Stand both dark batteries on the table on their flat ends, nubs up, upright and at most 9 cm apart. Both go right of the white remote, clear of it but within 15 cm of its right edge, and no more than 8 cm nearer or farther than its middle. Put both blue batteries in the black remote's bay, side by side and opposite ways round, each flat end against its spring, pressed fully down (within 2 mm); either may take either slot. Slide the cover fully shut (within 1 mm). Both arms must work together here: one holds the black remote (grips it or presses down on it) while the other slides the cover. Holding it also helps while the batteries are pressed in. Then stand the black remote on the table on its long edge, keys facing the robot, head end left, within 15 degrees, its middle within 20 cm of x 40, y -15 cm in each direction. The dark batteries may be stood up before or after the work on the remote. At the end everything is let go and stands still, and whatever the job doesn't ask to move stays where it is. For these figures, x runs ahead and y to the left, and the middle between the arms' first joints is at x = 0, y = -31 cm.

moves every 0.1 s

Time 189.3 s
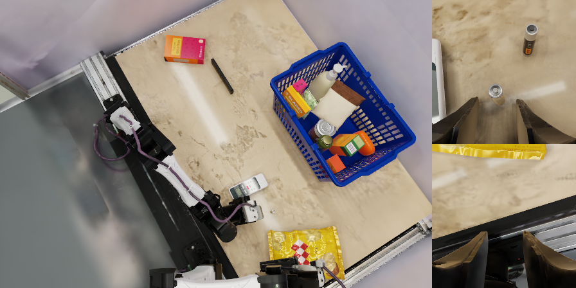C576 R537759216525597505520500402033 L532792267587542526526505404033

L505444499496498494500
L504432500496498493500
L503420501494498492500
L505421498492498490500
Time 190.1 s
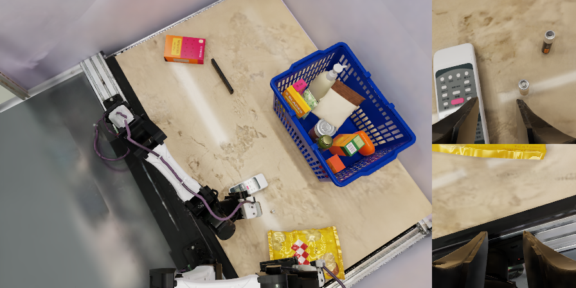C576 R537759216525597505520500402033 L528782271584546528525512404033

L491434506490498488500
L501448495490498487500
L502465496492498490500
L502469496493498490500
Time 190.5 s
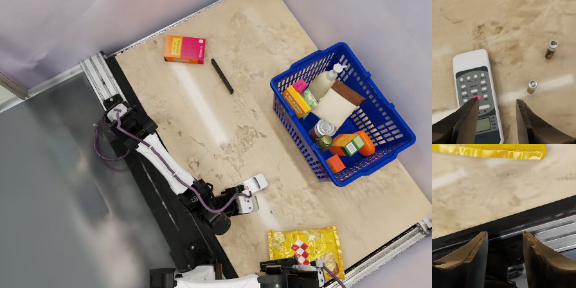C576 R537759216525597505520500402033 L525774273585545526525509404033

L503468496493497490500
L503467495493498490500
L505467496493497490500
L505473498494497492500
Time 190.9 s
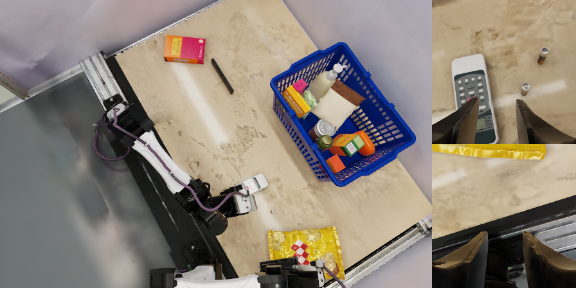C576 R537759216525597505520500402033 L525768272588541525526504403033

L504486500496498495500
L503498501
L502505500
L501507501
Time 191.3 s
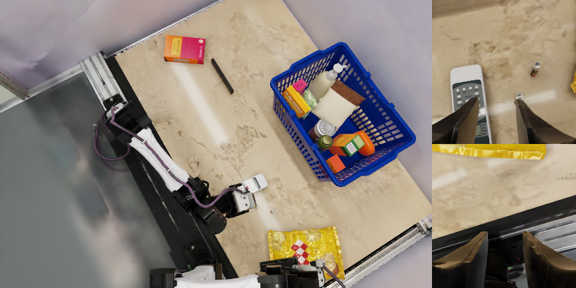C576 R537759216525597505520500402033 L525764272589538525527499404033

L500507501
L500507502
L500507502
L500507501
L500506501
L500506501
L500506500
L499506500
L499505499
L499505499
L499505500
L500504500
L500503500
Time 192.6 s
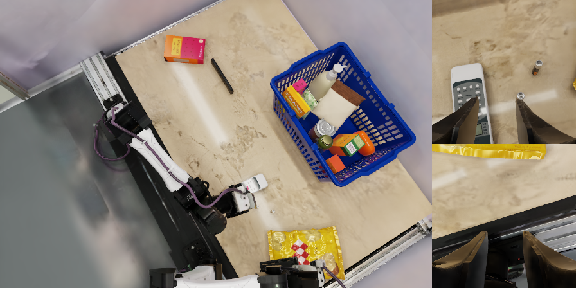C576 R537759216525597505520500402033 L525765272589538525527500404033

L500502499
hold
hold
hold
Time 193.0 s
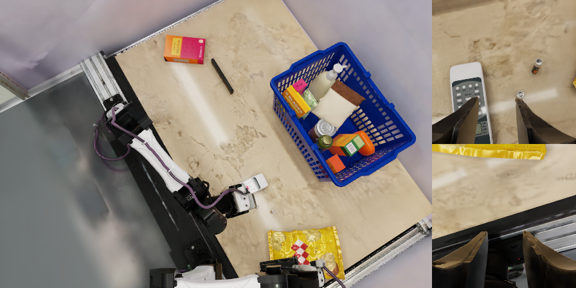C576 R537759216525597505520500402033 L525765272589539525527500404033

hold
hold
hold
hold
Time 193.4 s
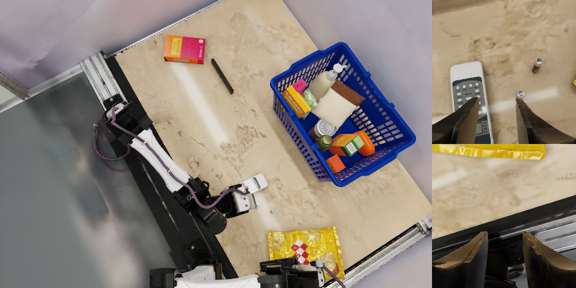C576 R537759216525597505520500402033 L525766272589539525527500404033

hold
hold
hold
hold
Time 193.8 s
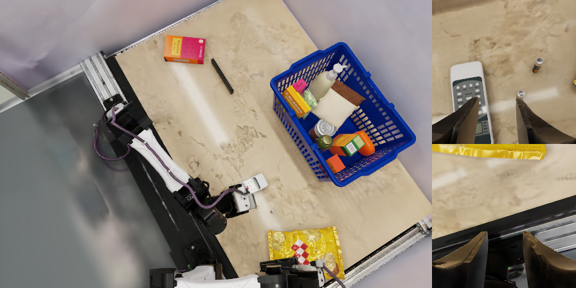C576 R537759216525597505520500402033 L525766272589539525527500404033

hold
hold
hold
hold
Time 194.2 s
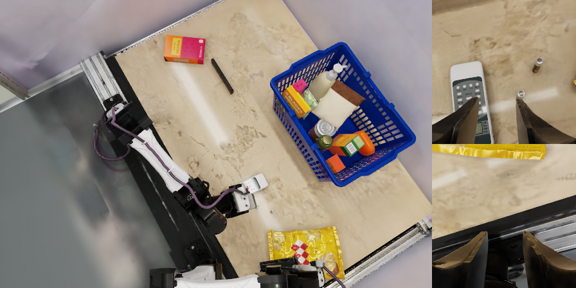C576 R537759216525597505520500402033 L525766272589539525527500404033

done
